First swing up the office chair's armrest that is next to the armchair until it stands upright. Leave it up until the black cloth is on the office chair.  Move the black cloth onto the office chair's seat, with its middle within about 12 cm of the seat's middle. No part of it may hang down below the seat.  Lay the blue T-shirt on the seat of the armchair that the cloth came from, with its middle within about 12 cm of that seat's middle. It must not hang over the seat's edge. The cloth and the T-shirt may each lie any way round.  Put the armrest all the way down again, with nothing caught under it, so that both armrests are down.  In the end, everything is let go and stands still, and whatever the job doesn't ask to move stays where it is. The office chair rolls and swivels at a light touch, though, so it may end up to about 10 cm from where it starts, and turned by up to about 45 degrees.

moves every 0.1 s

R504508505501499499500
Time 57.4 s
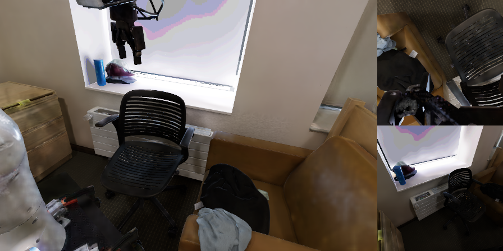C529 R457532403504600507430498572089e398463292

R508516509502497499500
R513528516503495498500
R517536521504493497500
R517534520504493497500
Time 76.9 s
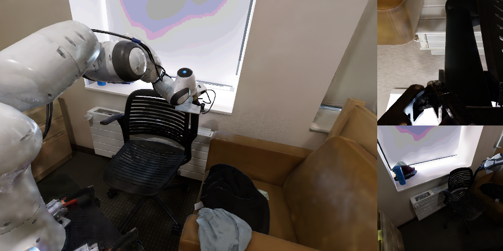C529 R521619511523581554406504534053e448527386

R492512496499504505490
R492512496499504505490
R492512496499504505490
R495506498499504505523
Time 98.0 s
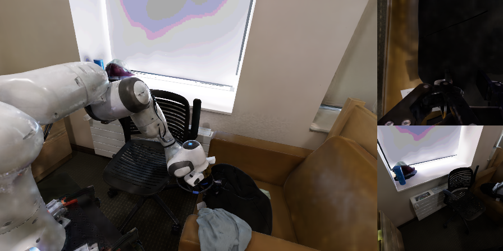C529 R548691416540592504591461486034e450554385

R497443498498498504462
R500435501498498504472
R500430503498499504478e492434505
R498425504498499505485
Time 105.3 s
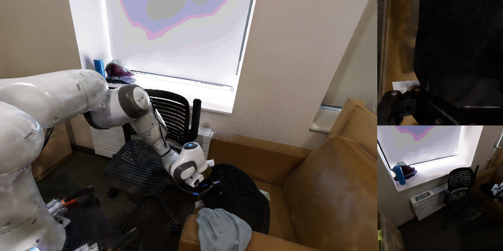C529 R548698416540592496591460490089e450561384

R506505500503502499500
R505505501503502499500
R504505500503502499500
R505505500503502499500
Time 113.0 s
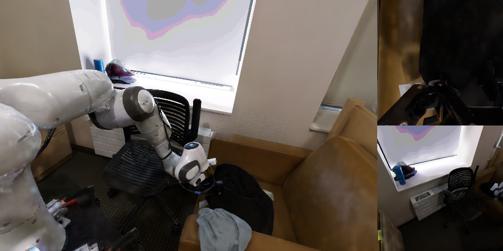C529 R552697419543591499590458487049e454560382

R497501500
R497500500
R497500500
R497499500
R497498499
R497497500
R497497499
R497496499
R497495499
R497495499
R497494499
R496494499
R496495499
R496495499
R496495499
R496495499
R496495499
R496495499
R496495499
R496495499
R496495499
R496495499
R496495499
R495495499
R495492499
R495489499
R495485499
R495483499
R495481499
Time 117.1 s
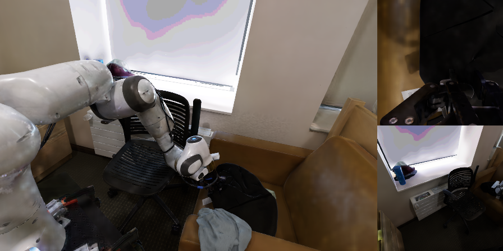C529 R554688420543590500589458485026e455552383

R487488497498499502490
R488489497498499502490
R489491495498499502490
R492495493
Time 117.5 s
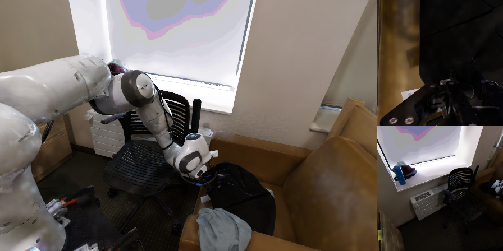C529 R552685421542591500590458487026e454549384

R496499492
R499502493
R502503495
R502504496
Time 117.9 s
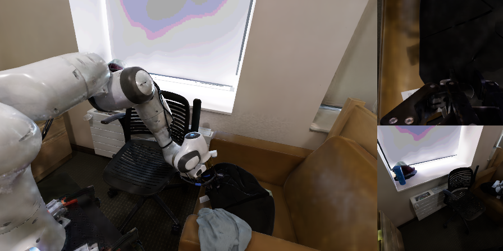C529 R550685419541591499590459488026e454547384

R503503498
R503503498
R503503499
R503503499
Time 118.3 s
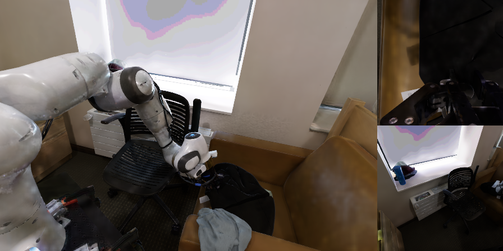C529 R550685419541591499590459488026e454547384

R503503499
R503503499
R503503499
R503502500
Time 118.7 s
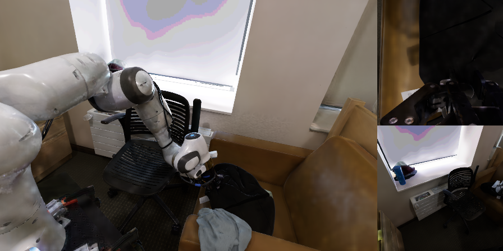C529 R550685419541591498590459487026e454547384

R503502501
R503501501
R503501501
R502500501
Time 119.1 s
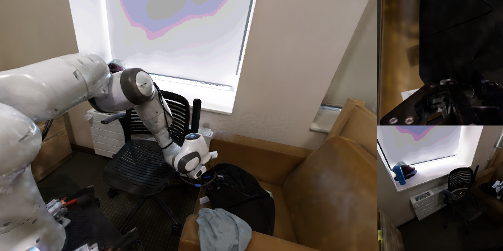C529 R551686418541591498590459487026e454548384

R502500502
R501499502
R500499502
hold
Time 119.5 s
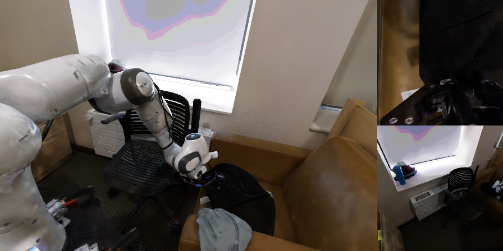C529 R551686418541591498590459487026e454548384

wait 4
R501493502
R502486503
R503479504
R503473505
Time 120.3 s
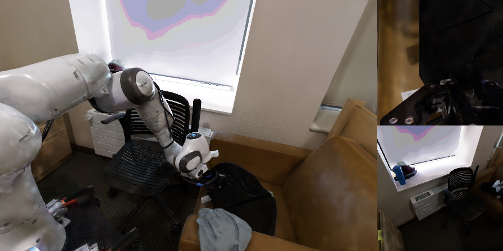C529 R553684419542591499590458487026e454547384

R502468505
R500465505
R498464503
R495465501
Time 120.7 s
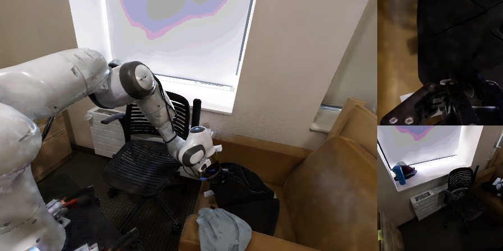C529 R556677422542591499590458486026e454544384

R492473498
R489481495498499502490
R487489493497499502490
R486493493497499502490
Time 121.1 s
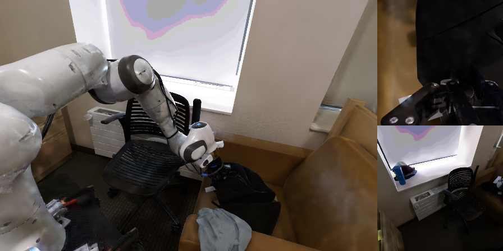C529 R557672423542591500590458486025e454540384

R486494493497499502490
R487494494497499502490
R488494494498499502490
R491496494
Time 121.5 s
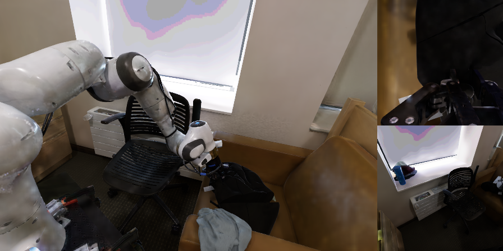C529 R555671422542591499590459487025e453538385

R495498494
R498500495
R500501498
R500502500
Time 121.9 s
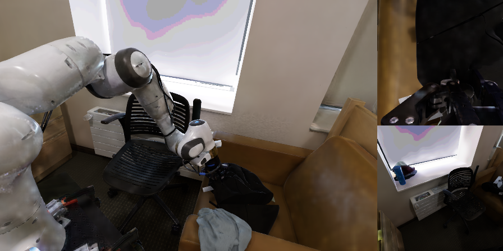C529 R554670421541591498590459488025e452536385

R501503501
R501503502
R502502502
R502502502
R502502502
R502501502
R502501502
R502501502
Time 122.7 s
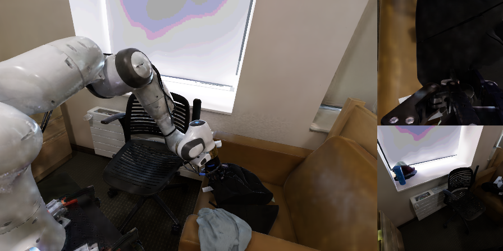C529 R553670421540591498591460488025e453536385

R502501502
R502501502
R502501501
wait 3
R501492501499500500490
R500484502
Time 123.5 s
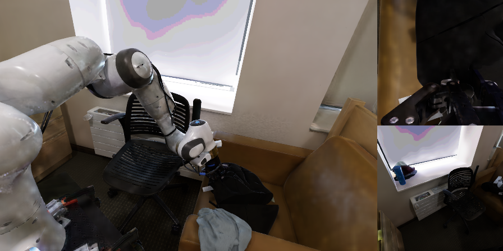C529 R554670421540591499591460487024e453535385

R499469504498500502490
R497455504496500503490
R494444503495501505490
R490436502494501506490
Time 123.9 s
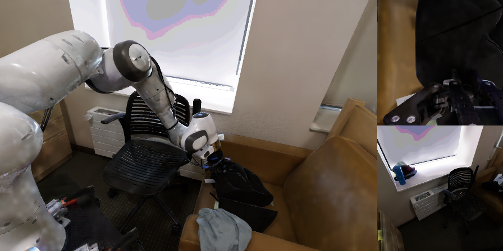C529 R556660425540592499591460489018e452530385

R485435499494502507481
R482436496493502507484
R481437495493501507487
R482437495493501507489
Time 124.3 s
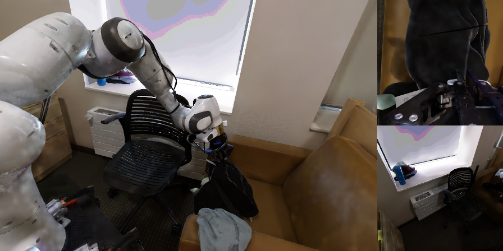C529 R555644428536593495593464490011e448518384

R483437495494501507489
R485436495494501507490
R485436496494502506490
R485435497494502506490
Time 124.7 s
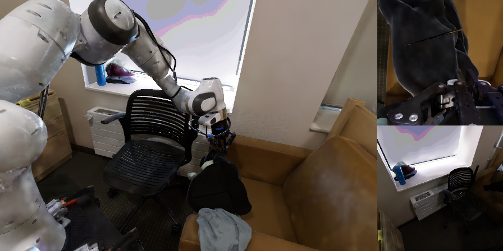C529 R554627429531595490594468492011e445509382

R485440498495501506490
R486444500496502505490
R488460499497502504490
R490474498497502503490
